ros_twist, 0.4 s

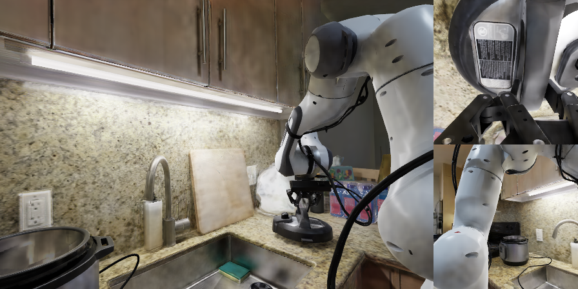R 401 -495 114, 18 -31 -94, 87 49 0, 28. Camera 56 408 375, 68 -74 2, -74 -68 -2

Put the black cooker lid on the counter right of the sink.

twist: {linear: {x: 0.000, y: 0.000, z: -0.023}, angular: {x: 0.00, y: 0.00, z: 0.00}}
gripper: {position: 0.000}
